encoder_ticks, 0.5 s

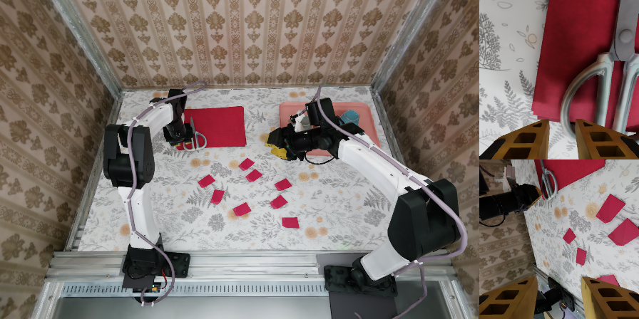R joints 23 96 74 -29 -42 51, 333 -24 188, 13 80 -59, -12 -58 -81, 34. L joints -5 121 91 -51 -4 -20, 432 304 34, 14 6 -99, 32 -95 -1, 19. Camera -93 20 851, 49 6 -87, 8 -100 -2
2311,3143,2891,1714,1570,2628,34,1996,3421,3080,1466,2003,1824,19

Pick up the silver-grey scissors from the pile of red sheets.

2311,3143,2891,1718,1570,2628,35,1995,3429,3044,1515,2005,1823,20
